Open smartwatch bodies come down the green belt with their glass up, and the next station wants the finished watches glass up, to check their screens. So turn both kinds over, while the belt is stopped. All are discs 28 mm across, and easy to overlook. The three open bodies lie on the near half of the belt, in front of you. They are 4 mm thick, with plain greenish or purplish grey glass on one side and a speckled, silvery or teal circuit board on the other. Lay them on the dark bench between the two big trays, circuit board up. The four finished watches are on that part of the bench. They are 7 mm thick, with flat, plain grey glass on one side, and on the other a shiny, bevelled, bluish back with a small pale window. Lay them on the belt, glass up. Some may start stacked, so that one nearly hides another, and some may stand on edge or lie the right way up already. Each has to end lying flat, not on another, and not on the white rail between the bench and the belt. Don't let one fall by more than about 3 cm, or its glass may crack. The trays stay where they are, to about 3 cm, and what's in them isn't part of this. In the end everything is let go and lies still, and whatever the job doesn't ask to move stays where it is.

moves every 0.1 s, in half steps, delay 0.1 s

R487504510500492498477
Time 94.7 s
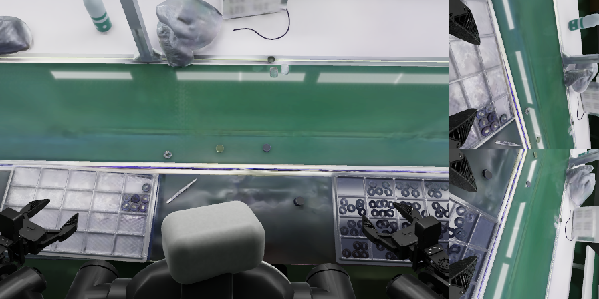C569 R602770312473558577594499534093e564752204 L382772316535558573591499458093e412751206

R474506521498484496477
R445514545493470493481
R421520564492458487492e587476518
R404524574492450487500e599476536
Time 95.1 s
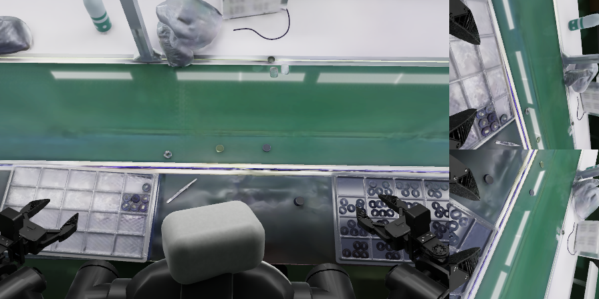C569 R595771319465561571588495548070e571751207 L382772316535558573591499458093e412751206

R404530570490448487500
R404528576492450487500
R403528578492450487500
R402528576492450487500
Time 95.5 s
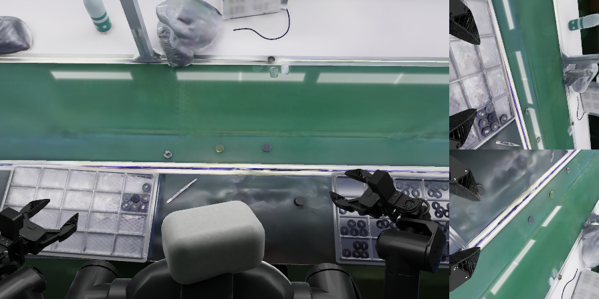C569 R576777334449569551565491576070e590746220 L382772316535558573591499458093e412751206

R406528576492450487500
R407530578492450485500
R409530577492450485500
R409532577492450485500
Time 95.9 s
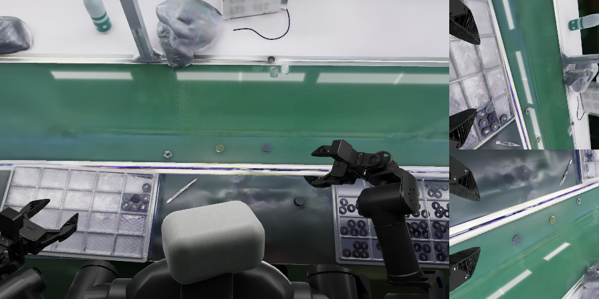C569 R556783349442577527533492594070e600742247 L382772316535558573591499458093e412751206

R411534579492452485500
R413538577492452487500
R416542574492452487500
R440542557495462489500
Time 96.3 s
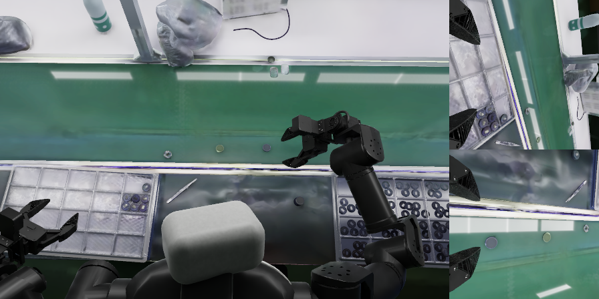C569 R539792363445584502497496600070e593740277 L382772316535558573591499458093e412751206

R459538541495470491500
R482530520495482493500
R491518511498490496500e488478532
R500508504e504482514
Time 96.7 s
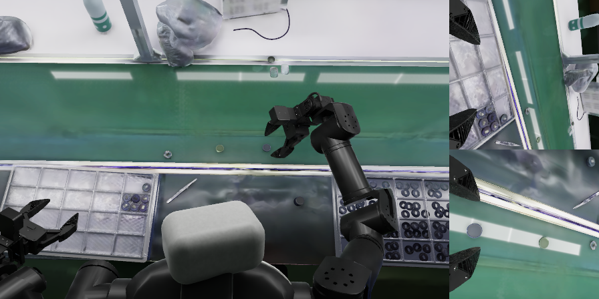C569 R531799370451586489478499597070e581736293 L382772316535558573591499458093e412751206

R506504501
hold
hold
hold
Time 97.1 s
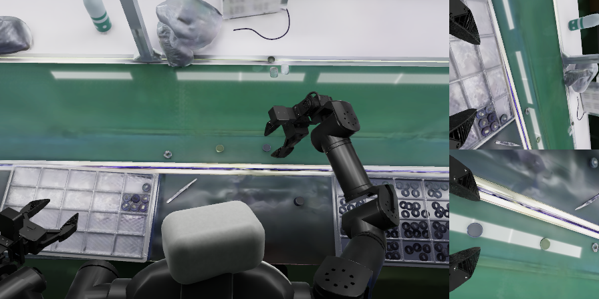C569 R531800370452587488476500597070e581735294 L382772316535558573591499458093e412751206

R501500508500500500475
R500500516500500500475
R498514516500500500481
R497526512500500500493
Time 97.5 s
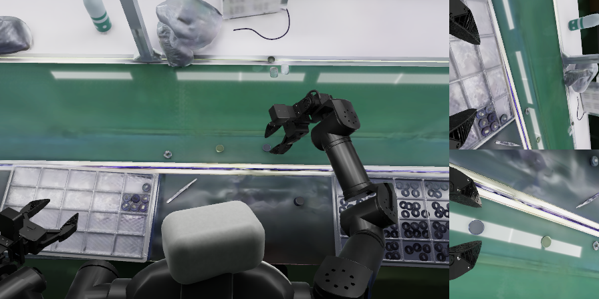C569 R531800372451587488476500597049e580734296 L382772316535558573591499458093e412751206

R499536506
R498536502
R500530500
R500526500
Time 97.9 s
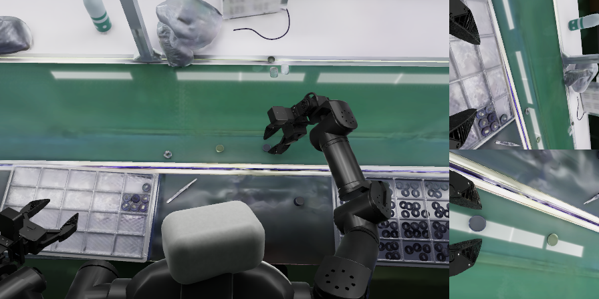C569 R531807373451587488477500597045e576734298 L382772316535558573591499458093e412751206

R500516500
R500508500
hold
hold
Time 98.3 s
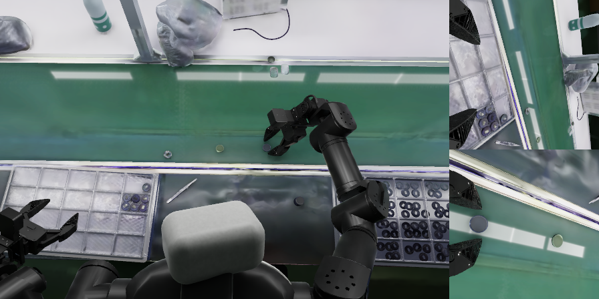C569 R531810373451587488477500597045e575734298 L382772316535558573591499458093e412751206

hold
hold
R496502500500500500471 L513498505504504498460
R496502500500500500471 L525494509505508495460
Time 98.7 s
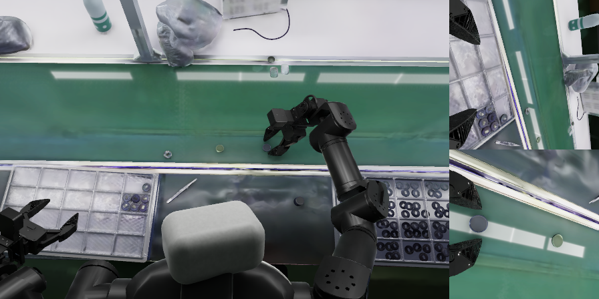C569 R531810373451587488477500597042e575734298 L382771317535558574590500457091e412751206

R496500500500500500479 L552490518511516489460
R500500498500500500491 L574484525514522486472e493494495
R498490498493504505490 L584484528516524484488e489492493
R498482496485510512490 L586488526514526486495
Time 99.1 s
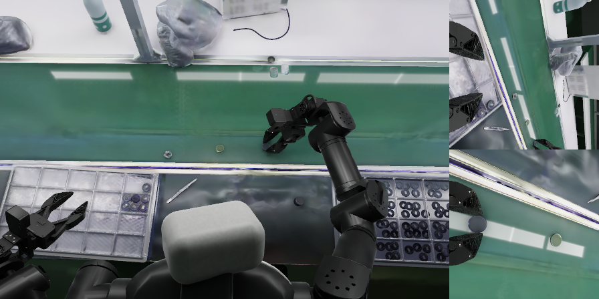C569 R530810373451586488477501597027e574734299 L394768321548548573584497447049e412752207

R489458493473520523490 L588486528516526484500
R480440486462528533490 L590482531516526484500e485502510
R472434483458530537490 L590482531516526484500e477498509
R467434478458530537490 L590488526516526486500
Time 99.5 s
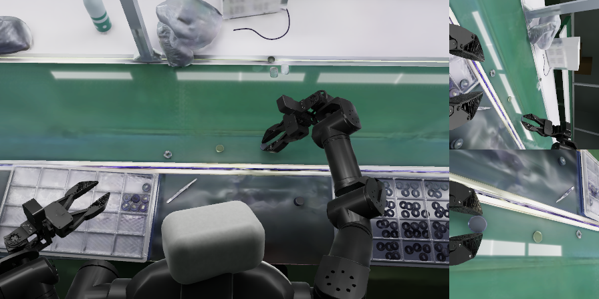C569 R527801370434572479490520598027e572733301 L412764327565533568573496432046e411753209

R463436474456530537490 L590486528516526484500
R462440470456530539490e525514477 L592482529516526482500e478508531
R462444468456530537490e532518468 L590482530516526484500e470506534
R465452464456526534490 L590490528516526486500
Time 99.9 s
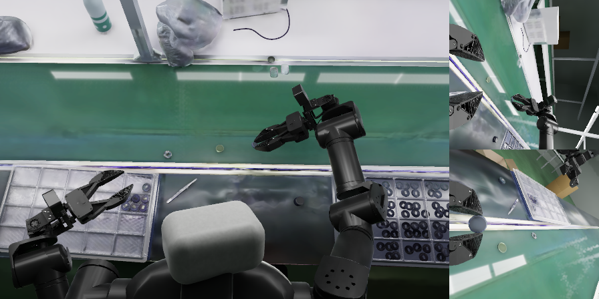C569 R519786365412542478501549587027e574735298 L430761333580518558559498419046e408755214

R458450465458526537490 L592486529516526484500
R460450467458530537490 L594484527516526484500e489518560
R460450465456530537490 L592486527518526484500e488516564
R457450463456528539490 L592490527516528484500
